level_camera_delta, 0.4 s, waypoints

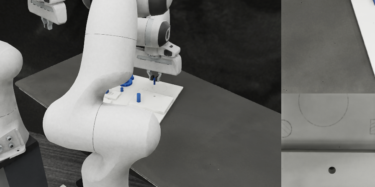R 54 733 1175, -3 99 -13, 91 -2 -42, 11. L -356 550 1263, -4 100 -3, 73 1 -68, 0. Camera 840, 0 57 82, 100 0 0

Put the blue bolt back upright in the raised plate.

R502519504500500500489 L500500500500500500500
